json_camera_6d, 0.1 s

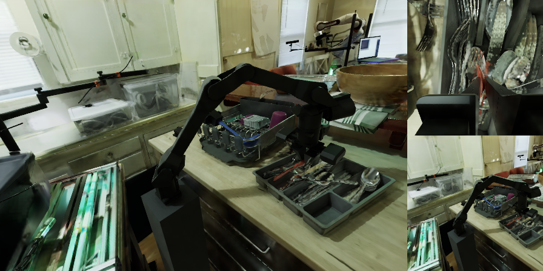R 332 81 610, 23 78 58, 58 37 -73, 5. Camera 442, -11 -90 -43
{"arm": {"position": [0.332, 0.081, 0.610], "rotation": [0.785, -0.499, 0.367, 0.575, 0.368, -0.730], "gripper": 0.005}}

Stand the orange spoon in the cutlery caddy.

{"arm": {"position": [0.331, 0.073, 0.606], "rotation": [0.784, -0.503, 0.364, 0.575, 0.368, -0.731], "gripper": 0.000}}
